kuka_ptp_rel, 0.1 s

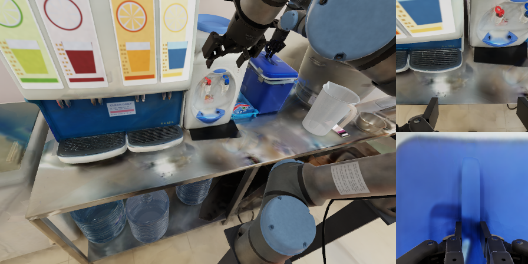R joints -74 -138 -41 -81 86 -340, 861 -215 340, 20 -1 -98, -8 -100 -1, 22. L joints -46 -53 -110 -85 71 40, 371 360 537, 48 1 -88, 0 -100 -1, 87. Camera -79 616 765, 65 -31 -69, -32 -94 12

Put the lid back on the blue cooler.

R: PTP_REL {A1 -0.74, A2 -1.30, A3 1.92, A4 -0.40, A5 0.36, A6 -2.16}
R: GRIP(0.3)
L: GRIP(87.6)
